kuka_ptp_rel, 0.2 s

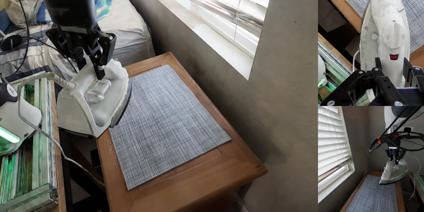R joints -32 -34 13 -169 7 129 106, 258 -107 290, -11 1 -99, 75 -66 -9, 35. Camera 286 -488 538, 17 65 -74, 91 -40 -13

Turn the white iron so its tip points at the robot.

PTP_REL {A1 -0.26, A2 -0.49, A3 -0.24, A4 0.11, A5 0.01, A6 -0.30, A7 -0.30}
GRIP(0.5)
